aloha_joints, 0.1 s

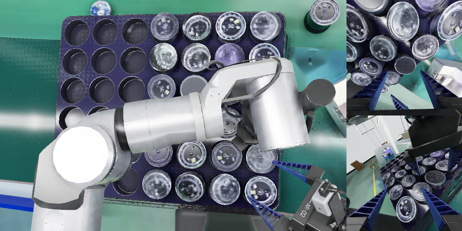R joints 35 -26 -6 -143 -89 61 -135, 208 -85 211, 46 83 -32, 73 -56 -39, 96. L joints -95 19 -75 -77 89 82 -31, 329 -86 173, -2 -2 -100, 66 -75 1, 91. Camera 299 -1 901, 7 16 -98, 0 -99 -16
[-1.655, 0.339, -1.304, -1.346, 1.558, 1.439, -0.544, 0.88, 0.609, -0.449, -0.097, -2.491, -1.553, 1.072, -2.358, 0.93]

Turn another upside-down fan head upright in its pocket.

[-1.658, 0.326, -1.304, -1.326, 1.557, 1.437, -0.537, 0.89, 0.609, -0.449, -0.097, -2.491, -1.553, 1.072, -2.358, 0.92]
